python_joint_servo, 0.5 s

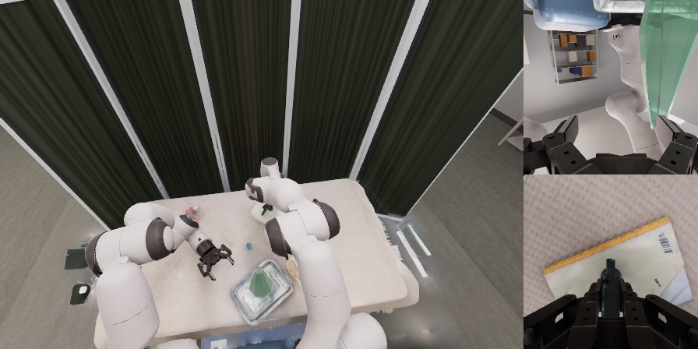R joints 16 43 -9 -90 7 132 16, 692 -148 72, 0 -1 -100, -83 -55 1, 17. L joints 9 40 -7 -116 -37 67 -64, 308 94 170, -79 -60 10, 60 -80 0, 85. Camera -50 -62 1107, 68 -4 -73, -10 -99 -4
right.servo_j([0.275, 0.746, -0.149, -1.575, 0.125, 2.310, 0.279])
right.gripper.move(0.017)
left.servo_j([0.165, 0.691, -0.126, -2.025, -0.646, 1.161, -1.109])
left.gripper.move(0.085)

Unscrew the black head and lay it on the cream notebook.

right.servo_j([0.269, 0.760, -0.144, -1.569, 0.136, 2.318, 0.279])
right.gripper.move(0.056)
left.servo_j([0.250, 0.628, -0.045, -2.104, -0.586, 1.125, -1.031])
